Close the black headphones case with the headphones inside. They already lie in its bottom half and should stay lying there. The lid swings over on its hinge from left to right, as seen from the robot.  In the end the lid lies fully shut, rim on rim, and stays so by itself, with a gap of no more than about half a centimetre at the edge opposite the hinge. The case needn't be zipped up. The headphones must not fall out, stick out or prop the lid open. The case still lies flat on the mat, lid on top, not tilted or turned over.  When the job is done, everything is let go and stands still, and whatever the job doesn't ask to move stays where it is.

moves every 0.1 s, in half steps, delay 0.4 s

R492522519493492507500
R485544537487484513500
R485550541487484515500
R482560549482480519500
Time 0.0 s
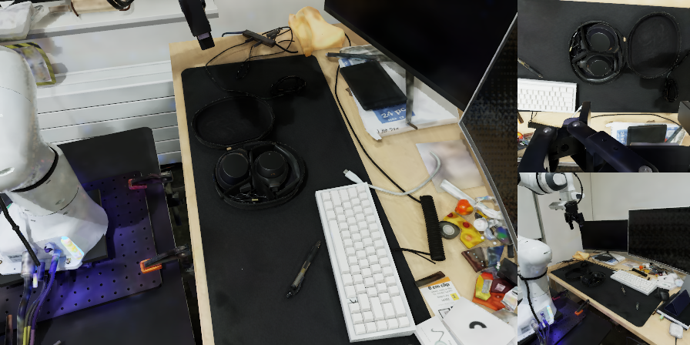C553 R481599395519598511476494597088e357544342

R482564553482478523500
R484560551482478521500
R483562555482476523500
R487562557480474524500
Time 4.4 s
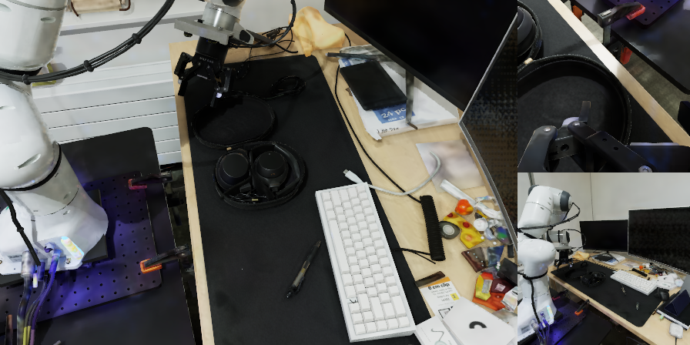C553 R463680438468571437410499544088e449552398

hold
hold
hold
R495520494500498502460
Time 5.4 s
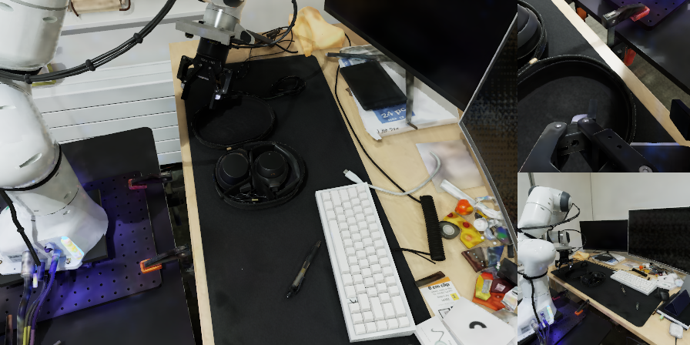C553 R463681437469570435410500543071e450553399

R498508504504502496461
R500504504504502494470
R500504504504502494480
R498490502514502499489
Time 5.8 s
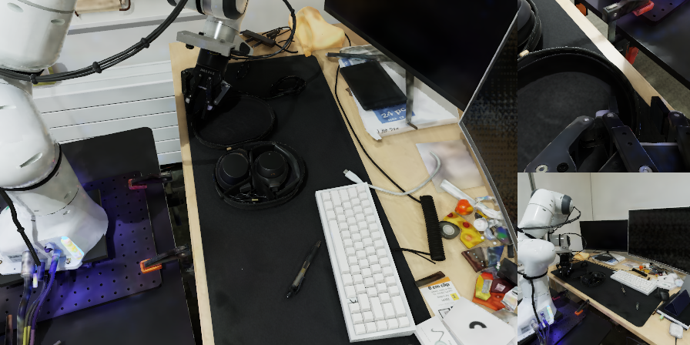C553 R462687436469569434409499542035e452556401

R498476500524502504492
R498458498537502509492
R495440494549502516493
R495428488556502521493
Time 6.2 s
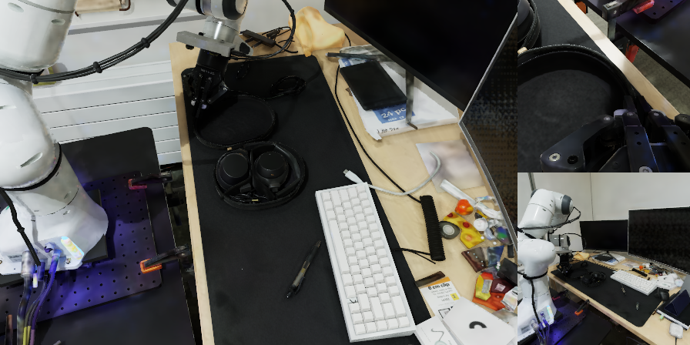C553 R463687436469569435409499542008e452555400

R495422484558502521493
R496422476558502521493
R495424467557500519493
R495428459555500519493
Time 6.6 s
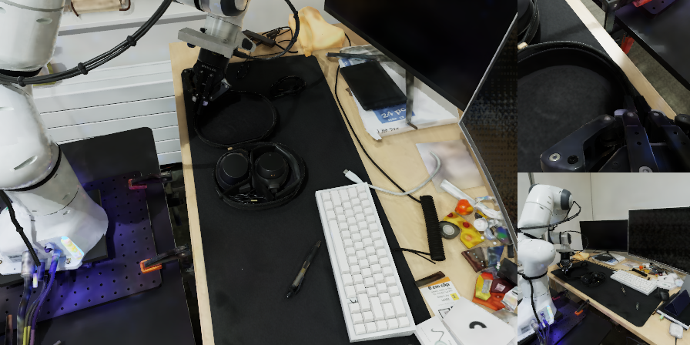C553 R464683437466577446410489541008e449549394

R496430455555500519493
R498434452555500517493
R500438450555500517493
R503444446555500517493
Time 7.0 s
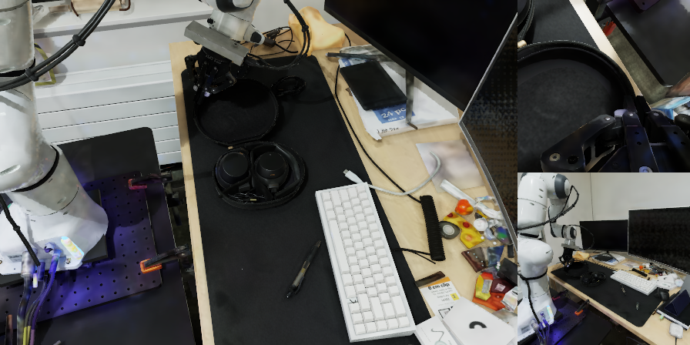C553 R465673436457585470412468536008e441538382

R503446444555502517493
R505448440555502519493
R509450439555502519493
R511454437555502519493
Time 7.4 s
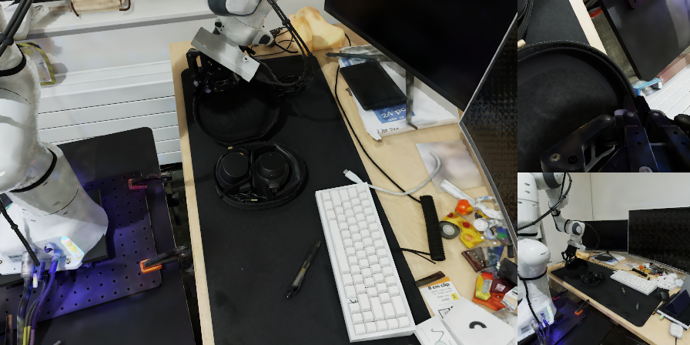C553 R466664431448585493416451525008e431532373

R513458439554502521493
R515464439554504521493
R517468443554504521493
R519474445556504521493
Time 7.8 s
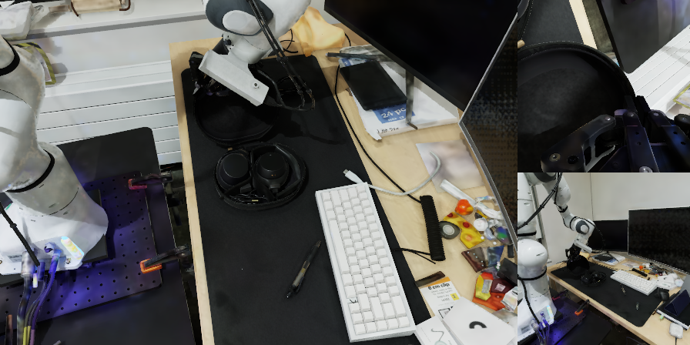C553 R468658424441579515421439510008e426529368

R520478450558504523493
R524482454558504525493
R526484456560502525493
R526490456560502527493
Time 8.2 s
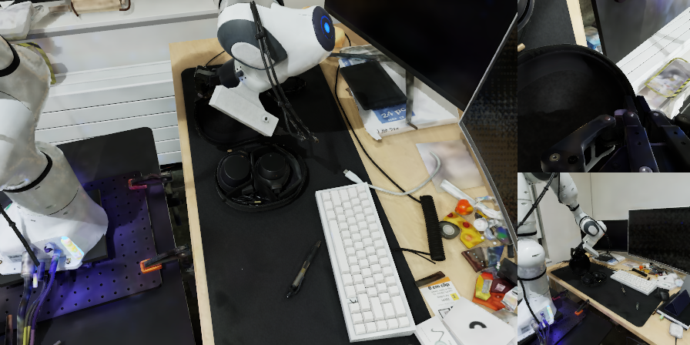C553 R470653414434568533427432493008e427529364

R526494458560500527493
R520496474548500522493
R520498478544500520493
R518500481541500517493
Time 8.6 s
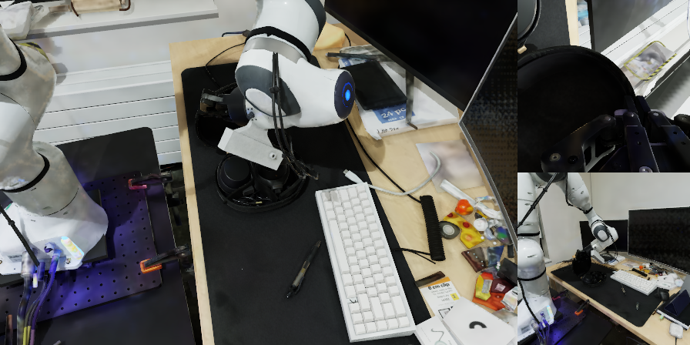C553 R473651404430552549432430476008e436532359

R515500483539500515493
R513500489535500515493
R511500491531498513493
R511500493529498510493
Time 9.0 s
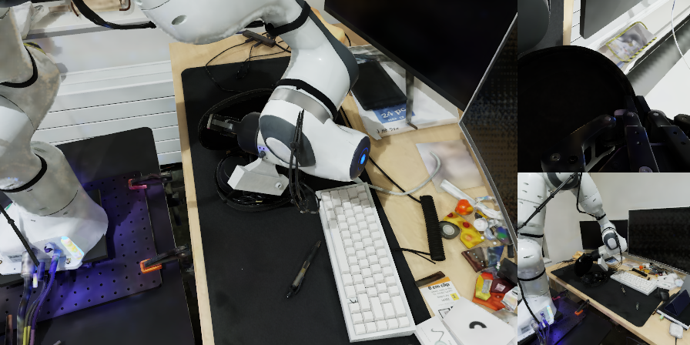C553 R475652397426535558438431462008e447538353

R508500495527498510493
R509502493527496510493
R509502493527496510493
R508502495525496508493
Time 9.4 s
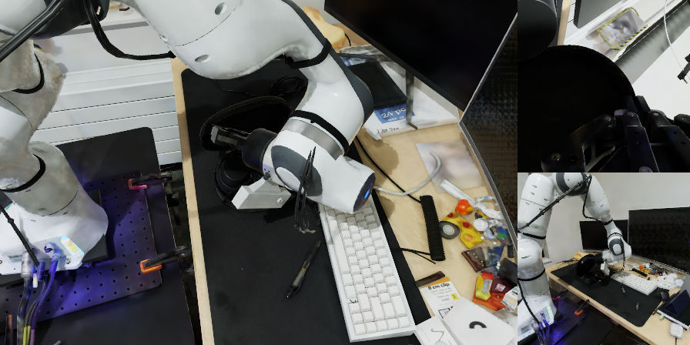C553 R477652394425524562441433455008e454543350

R506500499520496506493
R506498502516496503493
R504496504512496503493
R503494506512496501493
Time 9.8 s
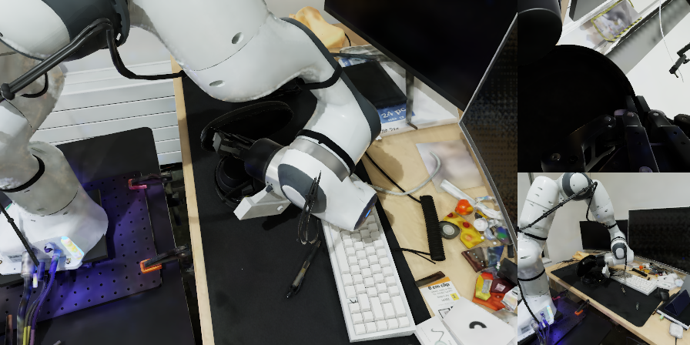C553 R478653392425516564443435450008e459546347

R503494506512498501493
R501494506510498501493
R501496506510498503493
R501496506508498503493
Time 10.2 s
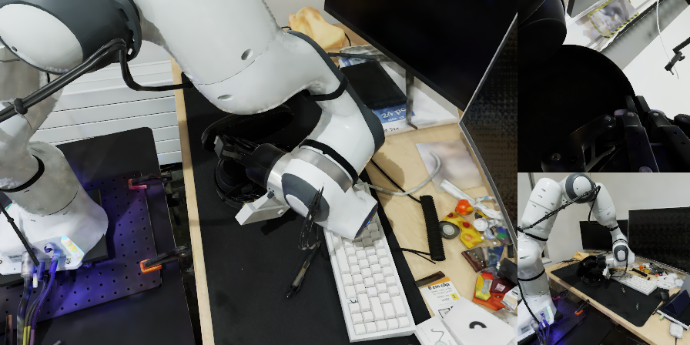C553 R478654391425513564444436447008e461549346

R501496506506498502493
R501494506
R501494506
R501494506
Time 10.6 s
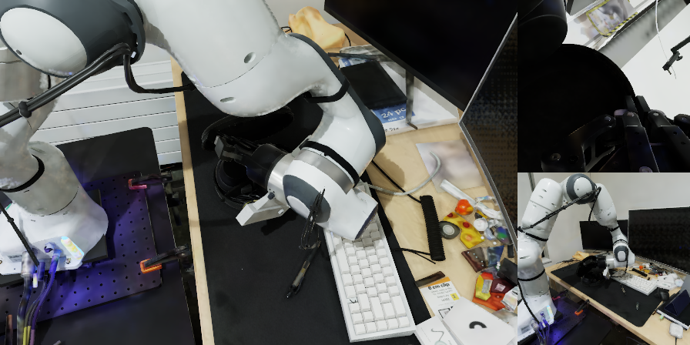C553 R478654391424511564445437446008e462549346

R501494506
R501496506
R509500489490504501540
R516504473478508500540
R526510458462514501540
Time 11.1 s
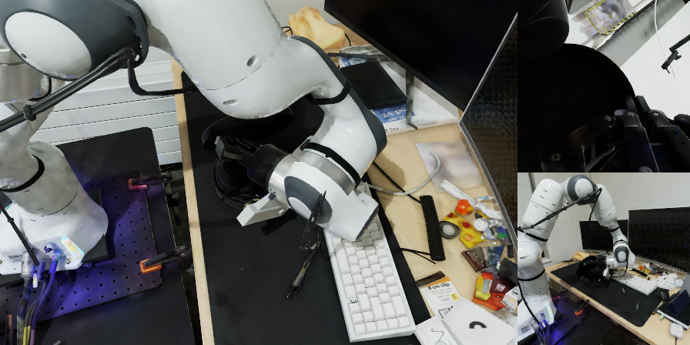C553 R478654391424510564445437445008e462550346

R533516447450518500540
R535518441442520499540
R535518441440520497540
R535520447438520497540
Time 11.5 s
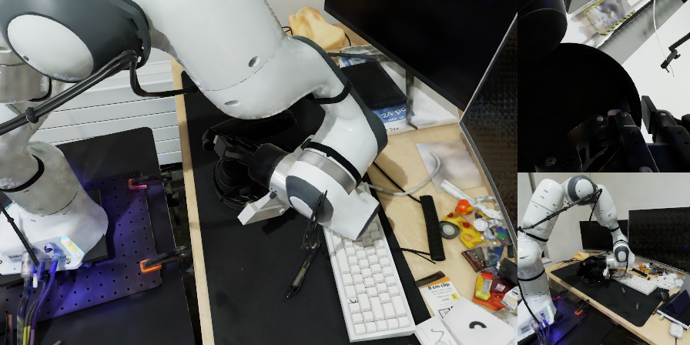C553 R479654391424511564446435446023e462550345

R530524452438518497535
R527532460438518497526
R523538466438520499517
R519542469438520499509
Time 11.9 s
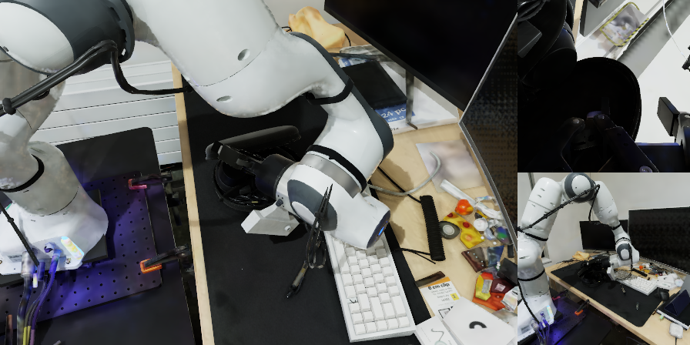C553 R484658384428524565444425466058e460548345

R516544471438520499500
R516544473440520497500
R516542473440522497500
R514534473444520497500
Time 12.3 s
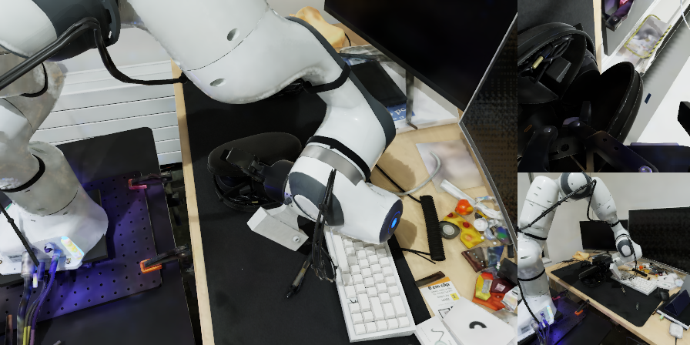C553 R490664380432541561442419491088e458546347

R512528471446520497500
R513512463460516497500
R514500455472514496500
R521480444480510494500
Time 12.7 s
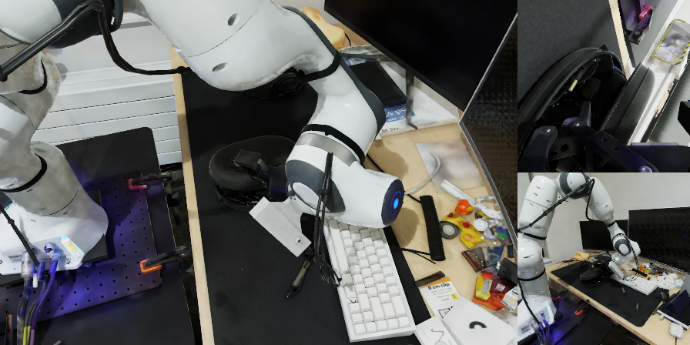C553 R493672378436555553443419515089e457545350

R527464436486510495500
R540438433488508495500
R548414436490508497500
R553394440490508497500
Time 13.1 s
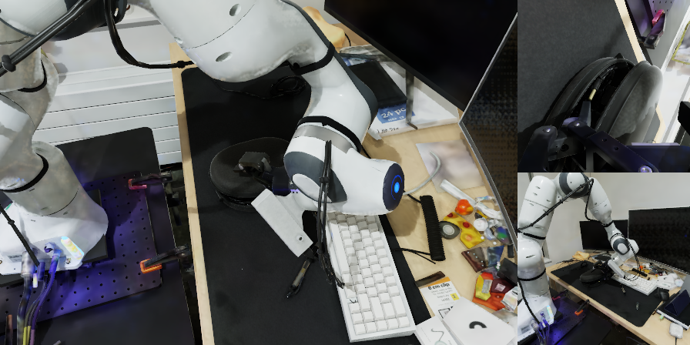C553 R495676376437562547445422529089e457544352

R555382444492508497500
R540408457492508499500
R521440468492506499500
R506468478492506501500
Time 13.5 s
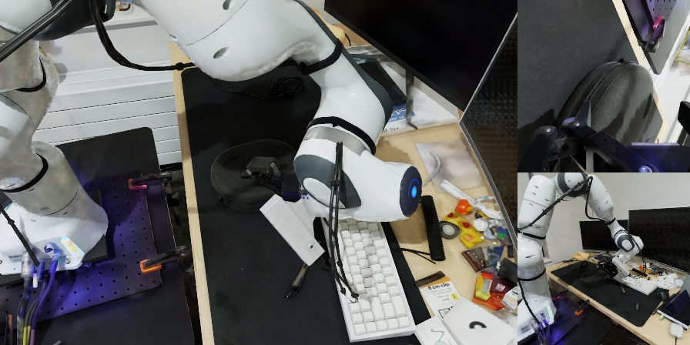C553 R501670369439564546444424531089e456544351

R498484482492506501500
R497486484492506501500
R497488484492506501500
R497486486494506499500
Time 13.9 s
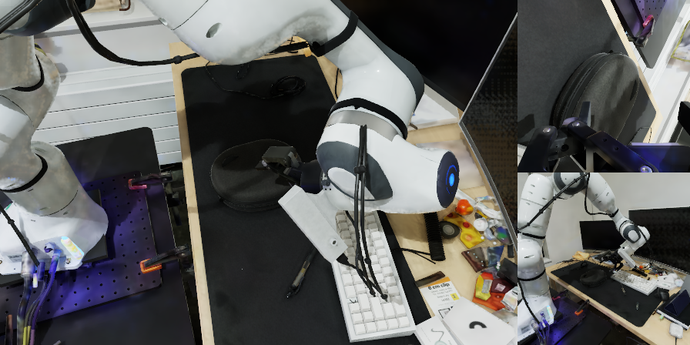C553 R507659365440565546443425532089e454542350

R499486490496504500500
R498488496
R496494500
R496500504
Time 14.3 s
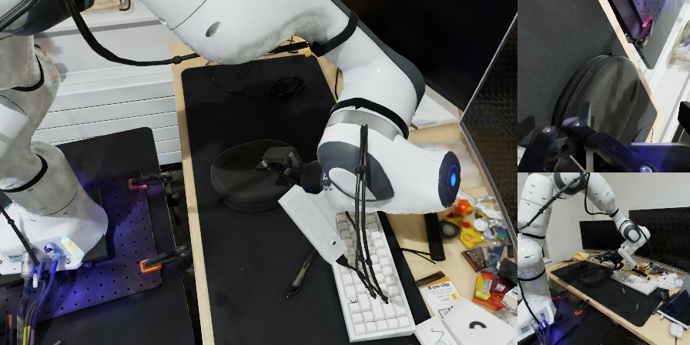C553 R507659363440565546444425534089e453542350

R496504504
R496506504
R496506502
R498504500
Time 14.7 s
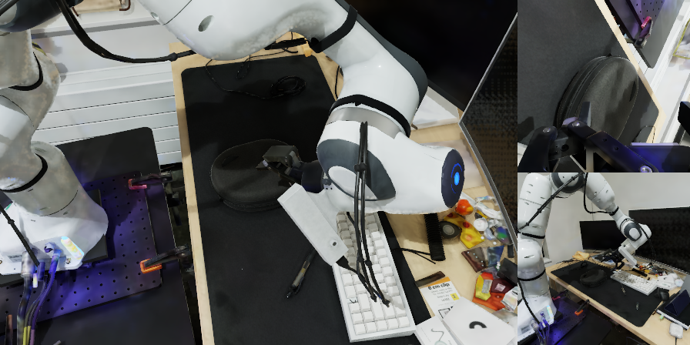C553 R507657362441566546444425536089e452541350

hold
hold
hold
hold
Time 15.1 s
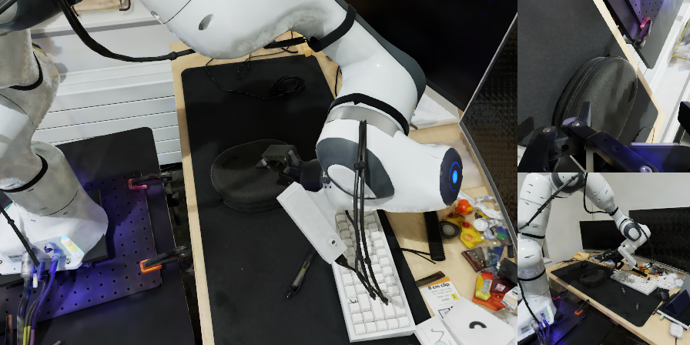C553 R506657363440566546444425536089e452541350

hold
hold
hold
hold
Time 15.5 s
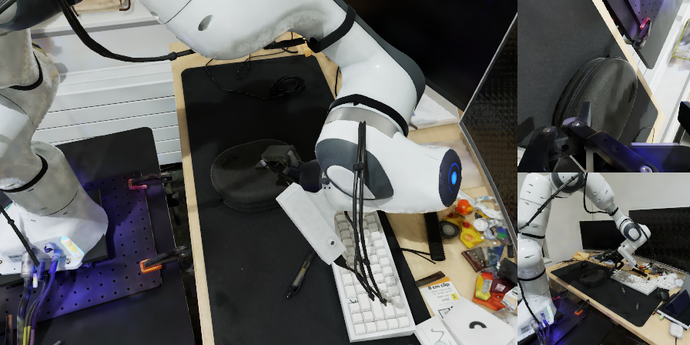C553 R506657363440566546445425536089e452541350

hold
hold
hold
hold
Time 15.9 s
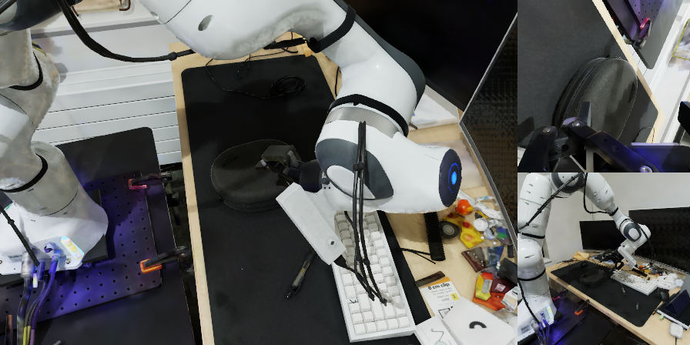C553 R506657363440566546445425536089e452541350

hold
hold
hold
hold
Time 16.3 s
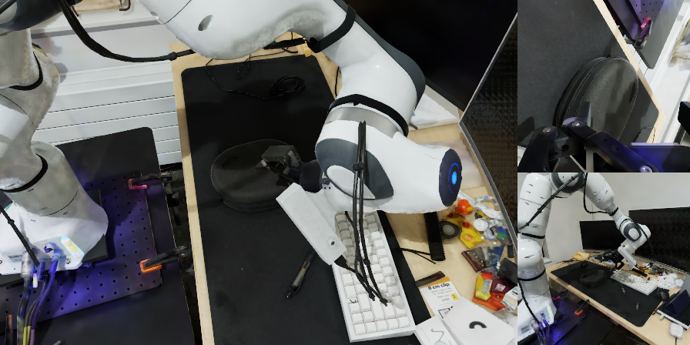C553 R506657362441566546444425536089e452541350

done
